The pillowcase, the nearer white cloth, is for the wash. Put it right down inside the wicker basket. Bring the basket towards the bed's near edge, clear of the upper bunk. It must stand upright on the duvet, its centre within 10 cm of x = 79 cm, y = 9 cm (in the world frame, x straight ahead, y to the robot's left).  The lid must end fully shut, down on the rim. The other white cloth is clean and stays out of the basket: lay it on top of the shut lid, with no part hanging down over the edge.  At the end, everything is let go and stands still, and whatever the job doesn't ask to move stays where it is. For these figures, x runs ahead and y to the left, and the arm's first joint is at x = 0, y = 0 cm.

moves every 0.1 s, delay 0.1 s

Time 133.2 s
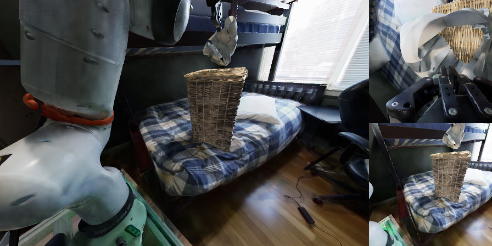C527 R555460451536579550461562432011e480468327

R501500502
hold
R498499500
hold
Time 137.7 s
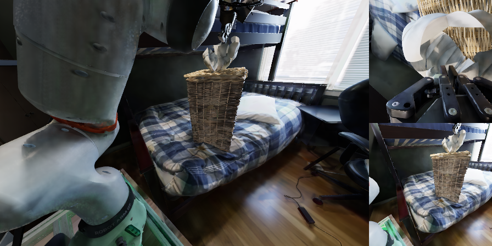C527 R562477454512572569438560449010e491473316

R509511538511497497490
R513518537509497497490
R511523530505498498490
R509524523504498498490
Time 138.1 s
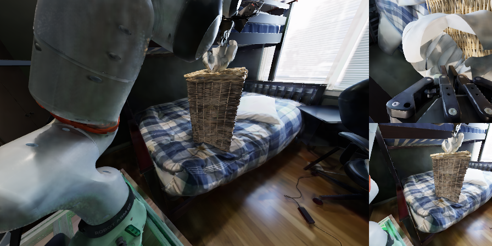C527 R564481463512566574440565453010e493476319

R505520513501498499490
R503520507
R501518505
R501518505
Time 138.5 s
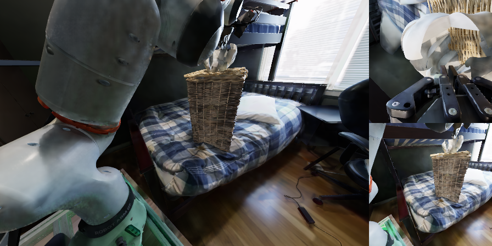C527 R564483465513564576440565454010e495478320

R501517505
R500517504498497500490
R500517504498497500490
R500517504498497500490
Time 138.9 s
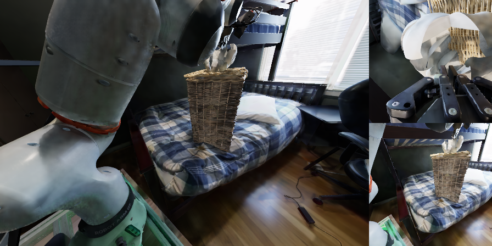C527 R565483465513564576440566455010e495478320

R500517504498497500490
R500517504498497500490
R500517504498497500490
R500517504498497500490
R500517504498497500490
R500517504498497500490
R500517504498497500490
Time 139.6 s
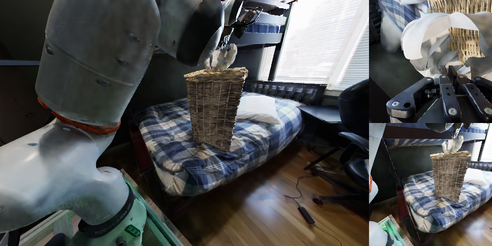C527 R565483465513564576440566455010e495478320

R500517504498497500490
R500515504
R500514504
R499514504
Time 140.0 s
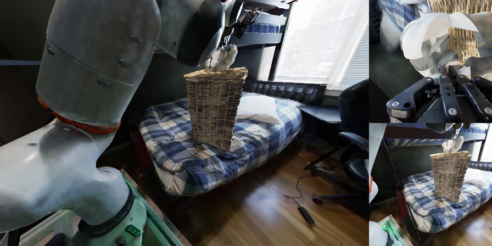C527 R565484465513564576440566454010e495478320

R499514504
R499514504
R497501501502501498490
R494487499506504496490
R488481495509507494490
R482477489511510492490
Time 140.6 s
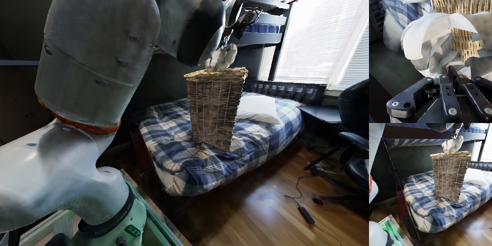C527 R565482466514561578441569457009e494477318

R479482484511512492491
R477490480510513491491
R480506479505510493491
R484517478502507496491
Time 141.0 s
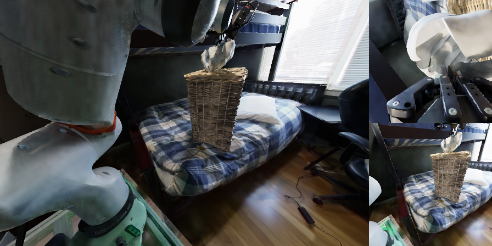C527 R559477464526548584444578473009e490470310

R490523480499504498491
R495523482498502500491
R497514487
R496507492
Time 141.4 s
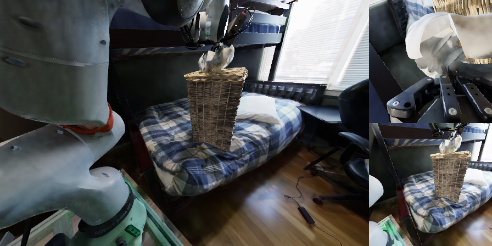C527 R558484459528548583443578474009e487466305

R495503496
R495502497
R495502498
R496501498
R496501498
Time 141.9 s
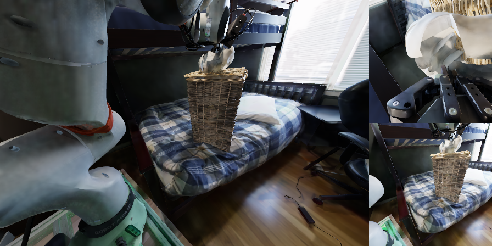C527 R557485459528548583443578474009e486466304

R497501498
R498501498
hold
hold
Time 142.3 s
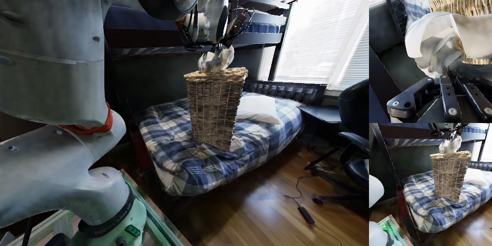C527 R556485458529549582444578473009e485465304

hold
hold
hold
hold
R500498500501500500525
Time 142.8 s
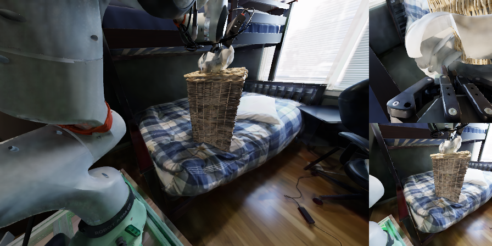C527 R556485458529549582444578473009e485465304

R500496500501500500525
R500493499500500500524
R499493498500500500515
R496485493499500500505
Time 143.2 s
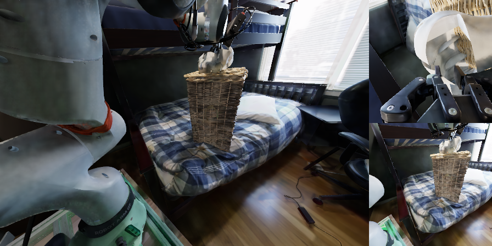C527 R557483458530548583444579475033e484464303

R494479487
R491469481494499499520
R488461477490499497520
R484454474483497494517
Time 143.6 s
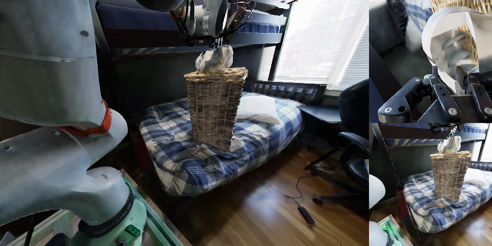C527 R554479454529552581443577471046e482462301

R482446473478496491507
R481439472475496489500
R481434471474496488500
R481432470473496488500
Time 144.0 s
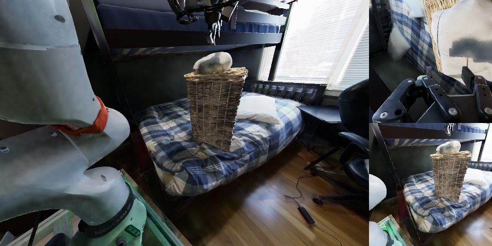C527 R547470446530569567449570450053e474459302

R481431470473495488500
R490443478482496490500
R500458485491497493500
R509475489497498496500
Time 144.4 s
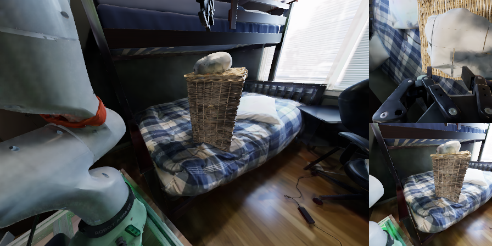C527 R538456441534579551456561434053e468457310

R516487491
R516491493
R514490495
R509490498501497500500
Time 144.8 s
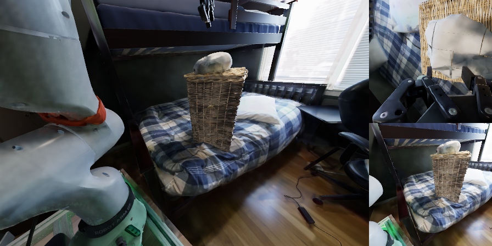C527 R541455439536579549457561433053e468457311

R505492500502498501500
R502496502
R500499502
R499500501
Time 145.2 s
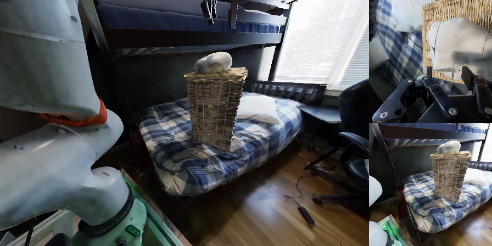C527 R543453439535579551458561433053e470458311

R498500501
R498499500
hold
hold
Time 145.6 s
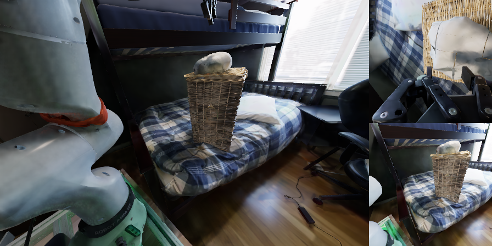C527 R542453439534579551458561433053e470458312

hold
hold
hold
hold
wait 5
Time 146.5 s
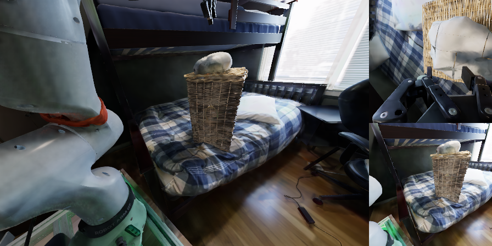C527 R542453439534579551458561433053e470458312

hold
hold
hold
hold
